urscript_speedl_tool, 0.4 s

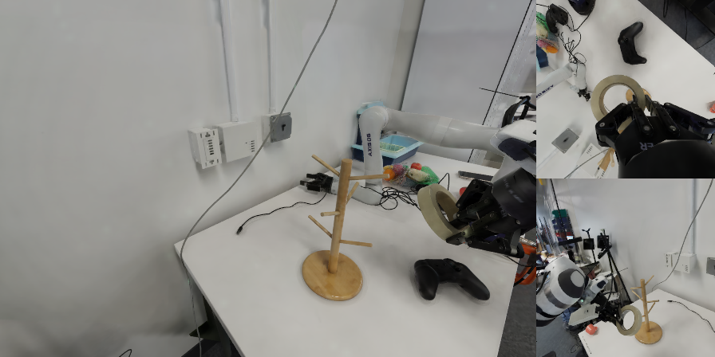R 336 280 316, -13 87 47, -26 43 -87, 22. Camera 525, -1 44 90, 100 3 0

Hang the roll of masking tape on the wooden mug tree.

speedl(in_tool([-0.146, 0.017, -0.053, 0.25, -0.37, -0.07]), a=5)
rq_move(255)
